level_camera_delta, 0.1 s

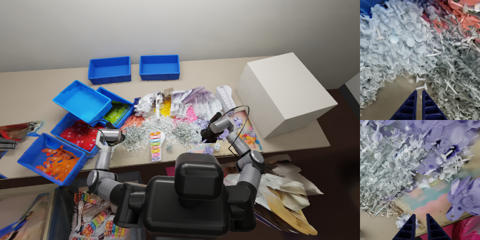R 199 1198 474, -21 97 6, 83 22 -51, 15. L -419 1233 475, -10 96 24, 86 -4 51, 9. Camera 1284, 2 88 48, 100 -2 0

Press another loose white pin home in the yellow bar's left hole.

R522512505494514493501 L498504499498505503499
